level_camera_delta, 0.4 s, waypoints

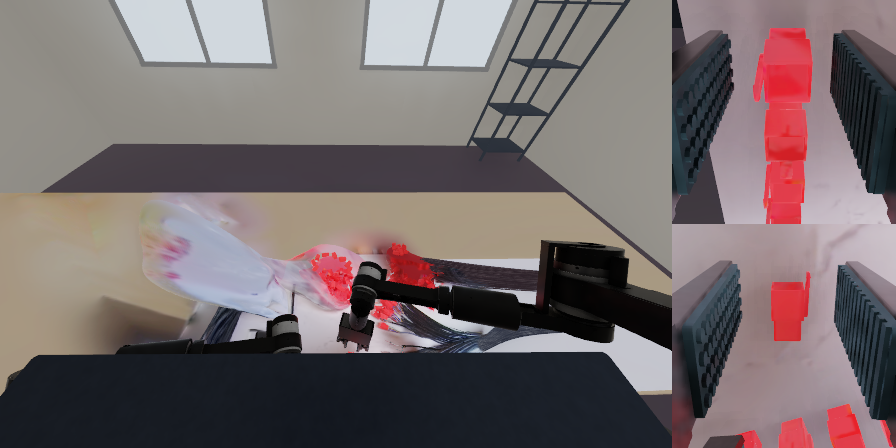R 69 827 223, 0 100 0, 96 0 -29, 35. L 3 859 112, 27 96 2, -5 0 100, 36. Base. Camera 893, 1 72 70, 100 -2 0

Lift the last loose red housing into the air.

R499501500500500500501 L495464505500500493502 B500500500
